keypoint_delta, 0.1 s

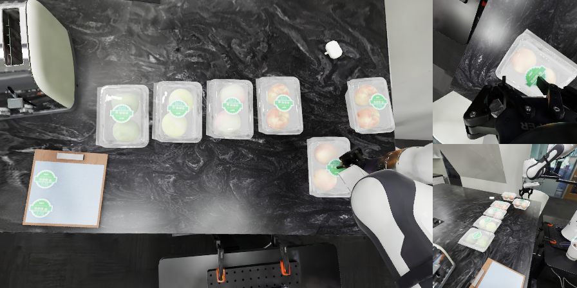R 424 592 -11, 7 99 -8, -51 11 85, 68. Camera 700, 11 99 13, 99 -11 0

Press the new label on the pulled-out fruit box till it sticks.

R508512501504498494492502497
